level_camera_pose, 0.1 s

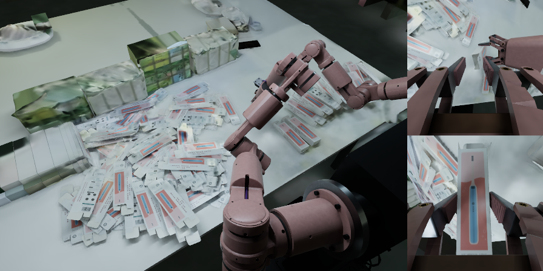R 248 832 862, -48 88 -3, 79 42 -45, 50. L 222 695 759, 0 87 50, 75 -33 57, 34. Camera 962, 0 77 64, 100 0 0
R562708466452588497579542455050 L556674440500587550575467557034

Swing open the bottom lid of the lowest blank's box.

R562708466452587497577541451037 L556673440501587550575467558034
